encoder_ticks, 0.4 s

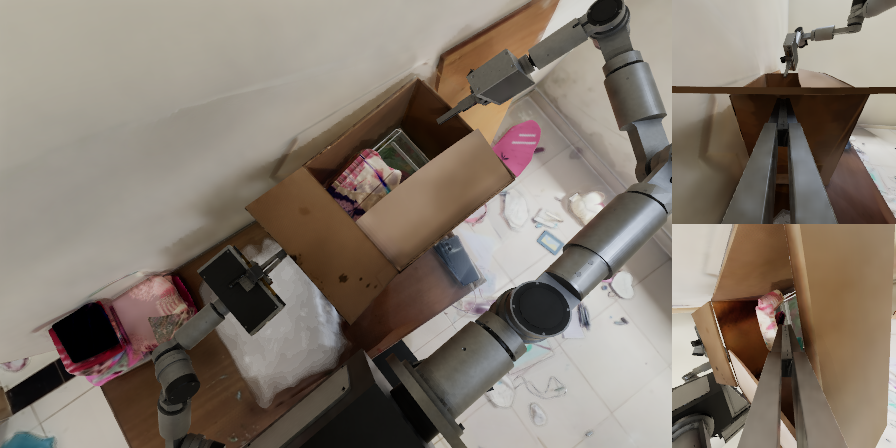R joints -16 3 15 -58 135 98 -11, 347 -591 403, 22 69 -69, -18 -67 -72, 0. L joints -101 -105 144 -111 -40 52 29, 324 -162 430, 7 -99 -8, -100 -7 -1, 0. Camera 208 -180 1114, 14 -10 -98, -62 -79 0
1869,2078,2223,1386,3584,3164,1926,0,895,857,3684,780,1593,2645,2382,0

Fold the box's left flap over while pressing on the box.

1873,2077,2225,1379,3569,3163,1944,0,828,710,3714,891,1677,2656,2314,0
